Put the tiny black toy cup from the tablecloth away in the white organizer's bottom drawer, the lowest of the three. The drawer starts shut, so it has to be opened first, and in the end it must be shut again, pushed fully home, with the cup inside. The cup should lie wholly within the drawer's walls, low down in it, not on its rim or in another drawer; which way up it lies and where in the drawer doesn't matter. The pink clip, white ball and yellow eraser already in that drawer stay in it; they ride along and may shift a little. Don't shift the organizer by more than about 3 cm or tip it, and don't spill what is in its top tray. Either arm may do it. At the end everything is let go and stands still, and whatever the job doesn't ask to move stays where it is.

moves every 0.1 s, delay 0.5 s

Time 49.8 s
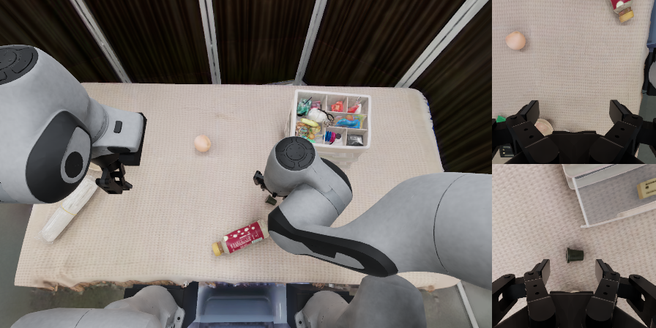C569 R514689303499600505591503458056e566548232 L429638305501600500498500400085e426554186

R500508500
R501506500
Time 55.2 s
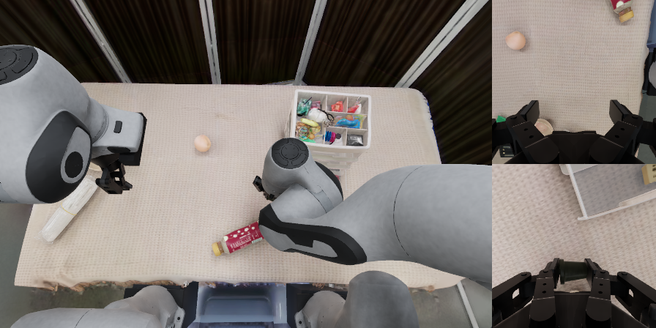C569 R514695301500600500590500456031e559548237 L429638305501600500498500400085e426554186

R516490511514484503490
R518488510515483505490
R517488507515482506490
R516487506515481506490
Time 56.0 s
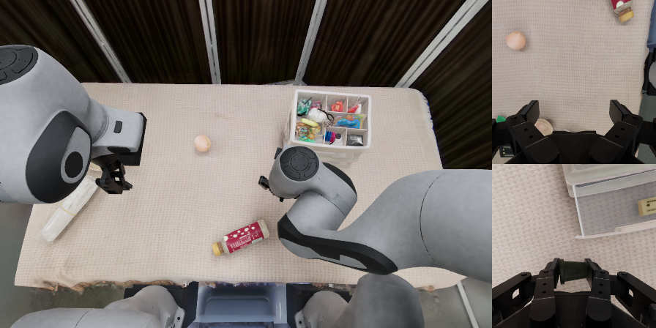C569 R519692305500599513596504472031e564548234 L429638305501600500498500400085e426554186

R523499505513489499490e500502511
R530503509511498494490e517505506
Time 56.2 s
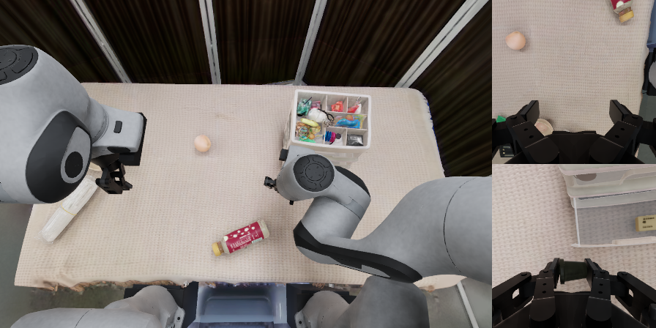C569 R521691306497598519598507479031e567548232 L429638305501600500498500400085e426554186

R535507514510507491490e529508501
R537507519511514489490
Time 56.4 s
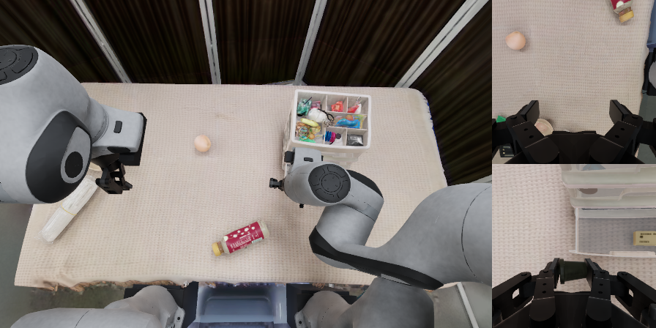C569 R524689308492596527599511490031e569548230 L429638305501600500498500400085e426554186

R527510518509514491490
R519515515507512494490
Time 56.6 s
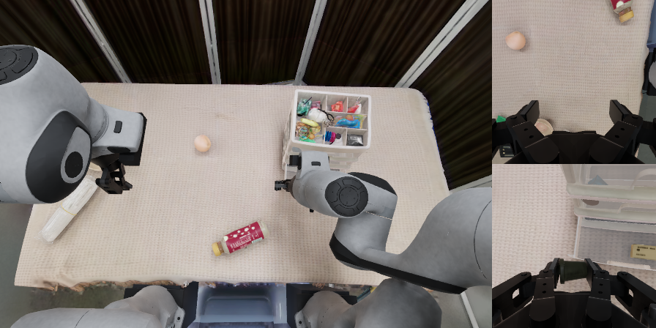C569 R527686309486592536599514503031e568548228 L429638305501600500498500400085e426554186

R511522514503507496490
R507526515501504497490e498508540
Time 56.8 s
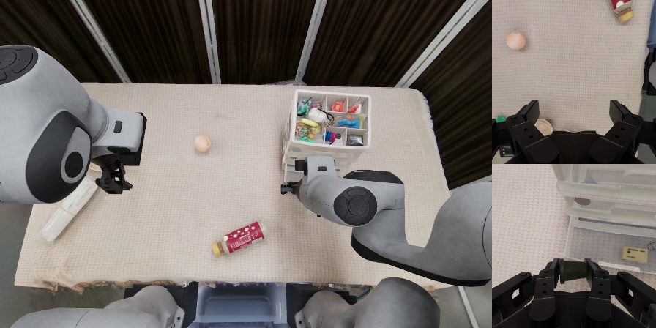C569 R532687309489591540599510505031e570548229 L429638305501600500498500400085e426554186

R504526517499501497490e509513539
R503523517
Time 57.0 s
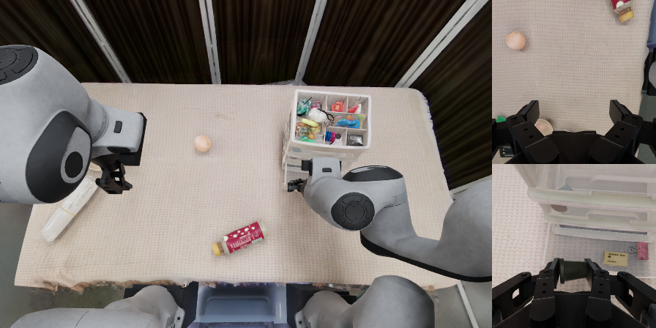C569 R538689311497589545600504498031e574549229 L429638305501600500498500400085e426554186

R501519515
R500513510
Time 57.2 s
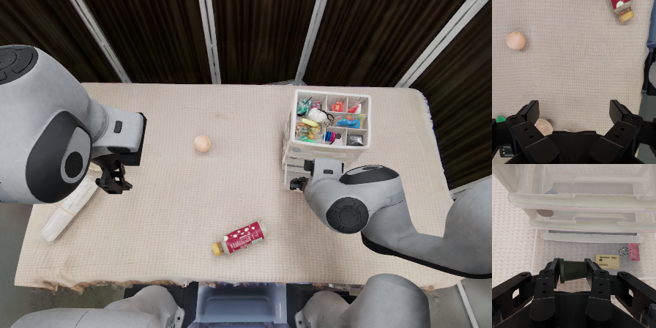C569 R540690313501588547600502494031e576550230 L429638305501600500498500400085e426554186

R500511508500499501490
R501510508
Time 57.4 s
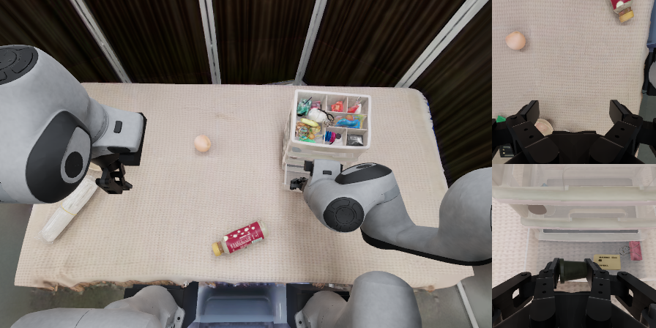C569 R541695314503588547600502491031e577551235 L429638305501600500498500400085e426554186

R502510508499499499490e516512511
R501509509e514511511
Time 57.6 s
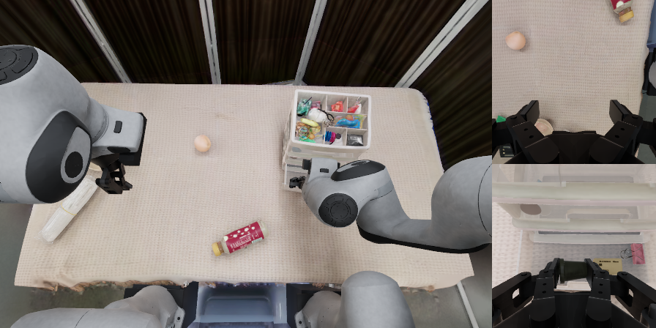C569 R542699316505588547600499490031e578554242 L429638305501600500498500400085e426554186

R501509509
R501508509
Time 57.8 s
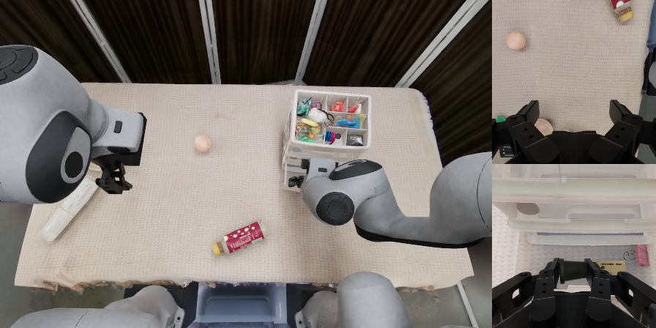C569 R542701317505588546599500489031e581556244 L429638305501600500498500400085e426554186

R501506508
R502504507
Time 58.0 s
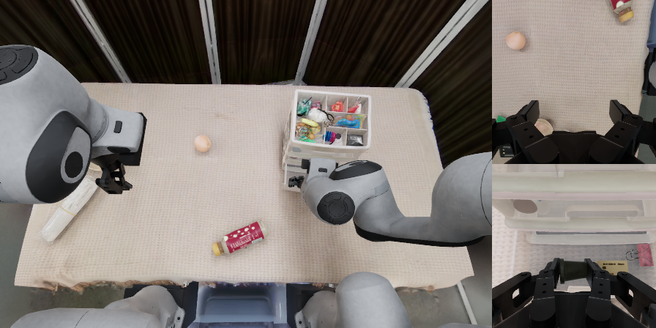C569 R542702317504589546599501489031e584557245 L429638305501600500498500400085e426554186

R502502506
R503500506
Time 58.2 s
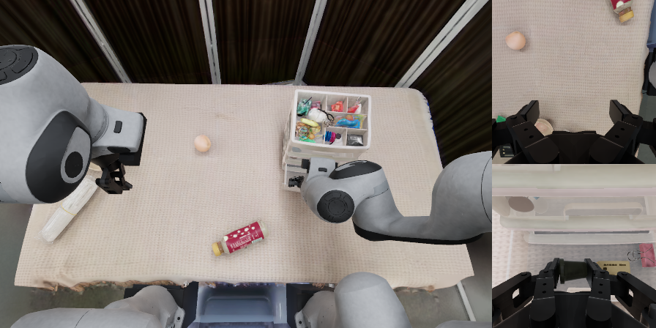C569 R542704318504589545599501489031e586559247 L429638305501600500498500400085e426554186

R503499506
R503499506501498498490
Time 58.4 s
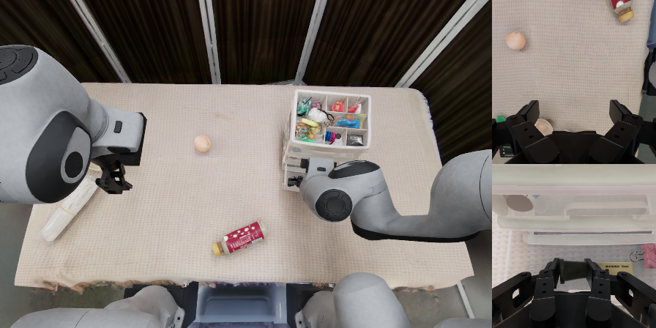C569 R542706318504589545599501489031e587560248 L429638305501600500498500400085e426554186

R502499505
R501499503
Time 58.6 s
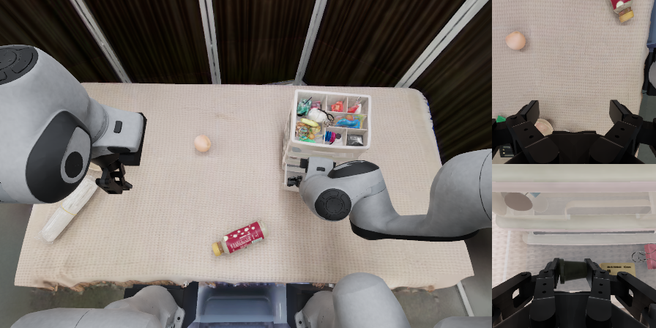C569 R542706319504589545599501489031e589561249 L429638305501600500498500400085e426554186

hold
hold
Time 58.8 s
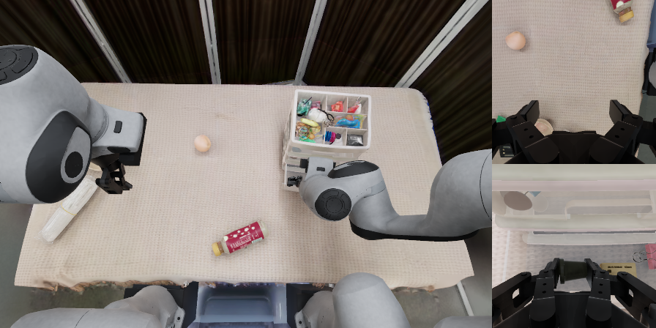C569 R542707319504589545599501489031e589562249 L429638305501600500498500400085e426554186

hold
hold
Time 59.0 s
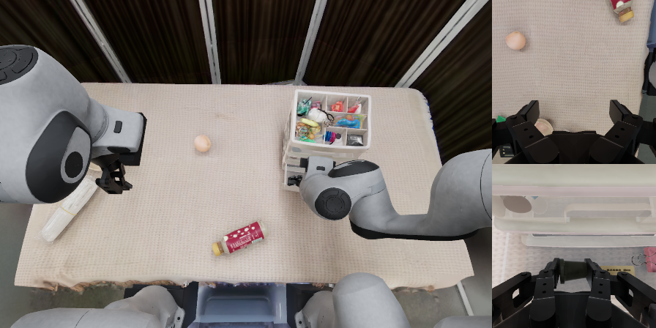C569 R542707319504589545599501489031e589562249 L429638305501600500498500400085e426554186

R500499499500500500514
R500499499500500500513
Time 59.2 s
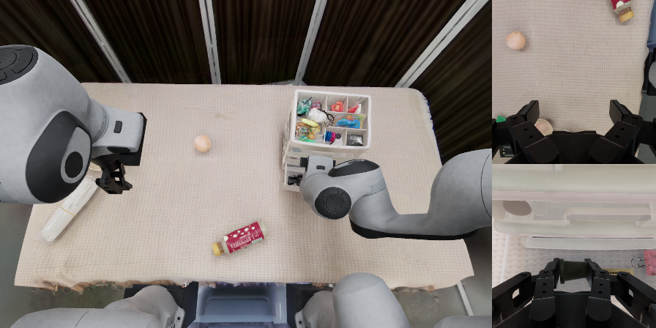C569 R542706320505589545600500490031e589562249 L429638305501600500498500400085e426554186

R500499499500500500513
R500499499500500500507
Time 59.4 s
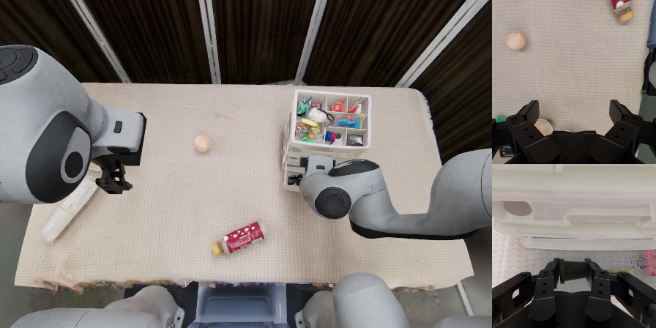C569 R542706320505589546600500491031e590562249 L429638305501600500498500400085e426554186

R500492497
R500486494
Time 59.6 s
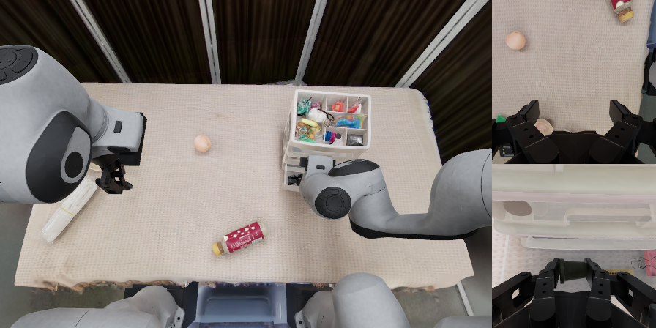C569 R542706320505589546600500491031e590562249 L429638305501600500498500400085e426554186

R500470486502498501500
R502457477503497502500
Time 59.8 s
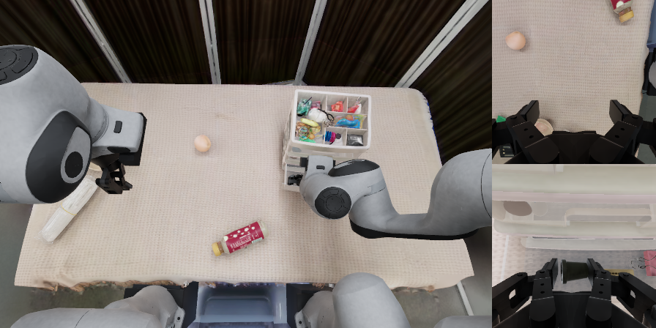C569 R542706320505589546600500491041e590562249 L429638305501600500498500400085e426554186

R505461463501496501500
R509473448498495499500e436462447
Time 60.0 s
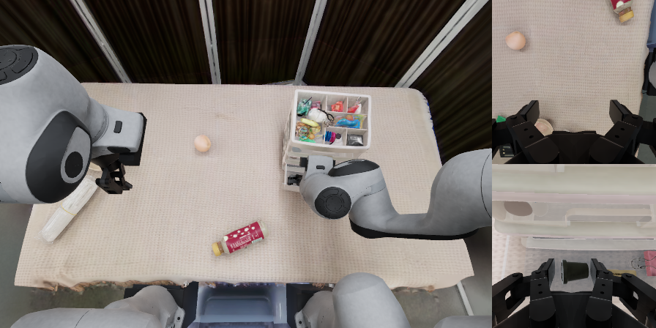C569 R542706320504589546600500491044e590562249 L429638305501600500498500400085e426554186

R511493450495497497500
R511510446492498498500e471486478
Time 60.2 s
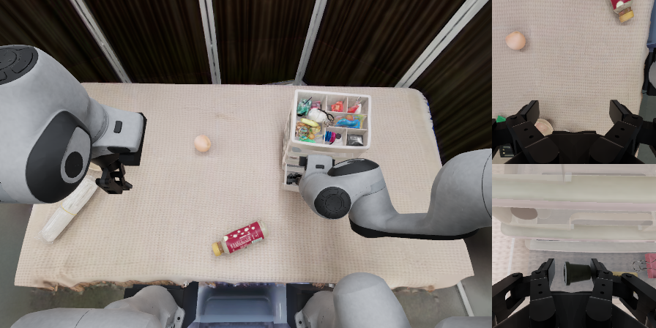C569 R541705321504589546600500491044e589562249 L429638305501600500498500400085e426554186

R508519446492499500500
R511530458495502501500
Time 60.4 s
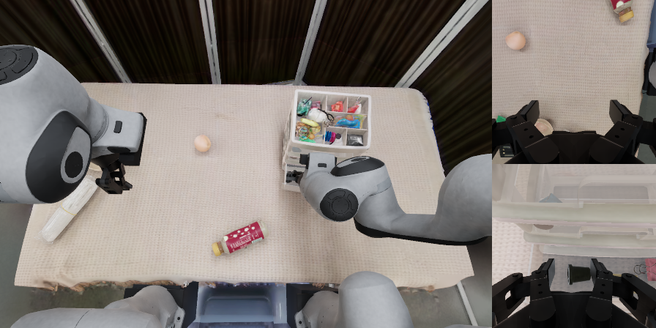C569 R539696321498586551600505495044e586557242 L429638305501600500498500400085e426554186

R514538471498506500500
R511531484500506500500e508507523
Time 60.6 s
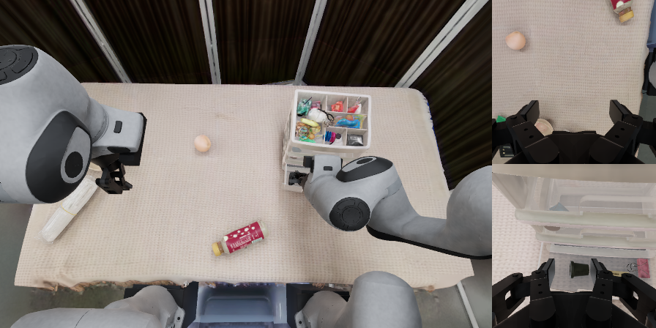C569 R539691318497585553600506497044e580552235 L429638305501600500498500400085e426554186

R508523498502506499500e510508523
R508516508504507499500
